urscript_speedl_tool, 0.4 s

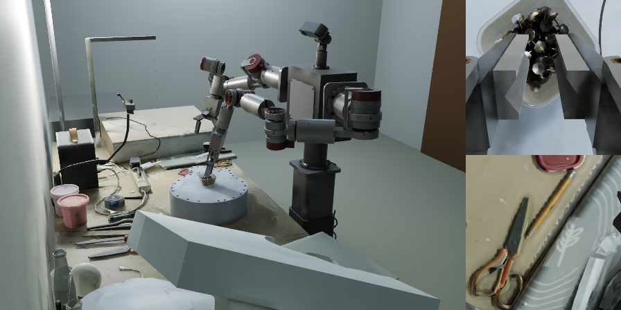R -144 717 2224, -25 96 -12, -84 -16 51, 82. L -102 740 1822, -27 95 16, 27 -9 96, 16. Camera 895, 0 34 94, 100 0 0

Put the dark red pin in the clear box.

speedl(in_tool([0.000, 0.000, 0.000, 0.00, 0.00, 0.00]), a=5) # right
rq_move(1) # right
speedl(in_tool([-0.043, -0.094, -0.046, 0.07, -0.08, -0.13]), a=5) # left
rq_move(203) # left
